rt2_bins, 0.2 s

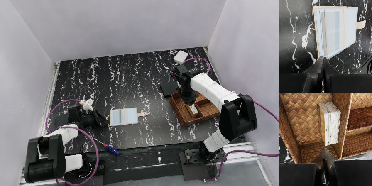R 257 -269 112, 16 -22 -96, 21 -94 26, 0. L 237 192 31, 48 -66 -58, -5 -68 73, 0. Camera -143 26 891, 54 -4 -84, -10 -99 -2

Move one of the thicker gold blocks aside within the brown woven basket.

0 128 128 128 128 128 128 255 128 128 128 128 128 128 255
